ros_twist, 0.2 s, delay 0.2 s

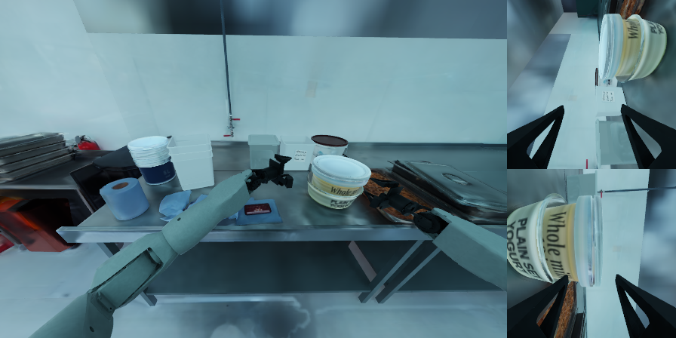R 678 -480 202, 96 29 -2, 3 -2 100, 74. L 732 -106 271, 55 -84 0, 0 1 -100, 88. Base. Camera 149 60 583, 87 -1 -48, 0 -100 1

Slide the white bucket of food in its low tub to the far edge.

right_twist: {linear: {x: 0.024, y: 0.010, z: -0.011}, angular: {x: -0.04, y: -0.06, z: -0.02}}
right_gripper: {position: 0.074}
left_twist: {linear: {x: 0.000, y: 0.000, z: 0.000}, angular: {x: 0.00, y: 0.00, z: 0.00}}
left_gripper: {position: 0.090}
cmd_vel: {linear: {x: 0.000, y: 0.000}, angular: {z: 0.00}}
